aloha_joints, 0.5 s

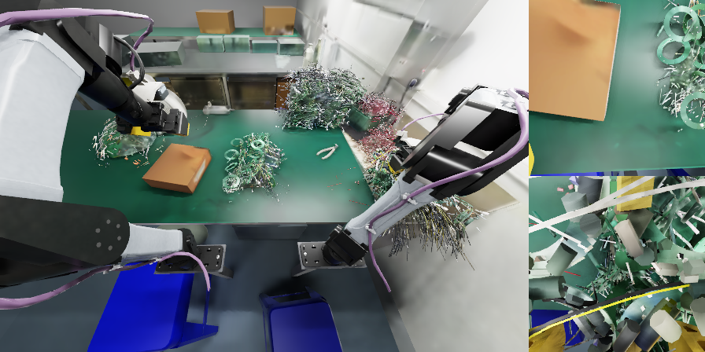R joints -49 111 105 -86 0 -48, 230 -499 152, -3 4 -100, -2 -100 -4, 52. L joints 12 77 97 -84 7 12, 270 264 297, 44 -3 -90, -4 -100 1, 93. Camera -85 -1 552, 61 -2 -80, -3 -100 1
[0.203, 1.340, 1.687, -1.471, 0.121, 0.208, 1.00, -0.859, 1.945, 1.825, -1.501, 0.001, -0.841, 0.56]

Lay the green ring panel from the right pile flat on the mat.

[0.203, 1.340, 1.687, -1.471, 0.121, 0.208, 1.00, -0.861, 1.930, 1.814, -1.469, -0.005, -0.852, 0.40]
